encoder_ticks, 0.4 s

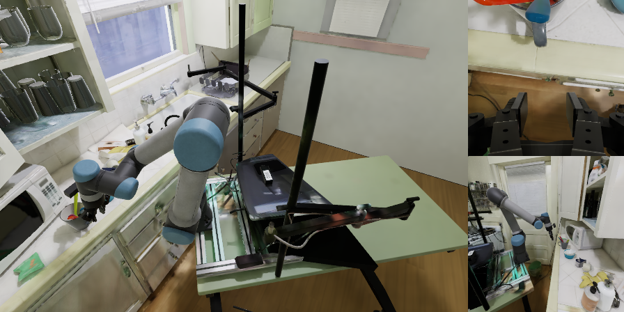R joints -198 -105 143 -144 -94 15, 381 5 142, 24 -14 -96, -54 -84 -1, 34. Camera -62 674 954, -13 -75 -65, -99 17 0
-199,849,3675,415,984,2215,34

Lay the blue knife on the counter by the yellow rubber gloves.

-245,967,3428,735,1032,2209,33
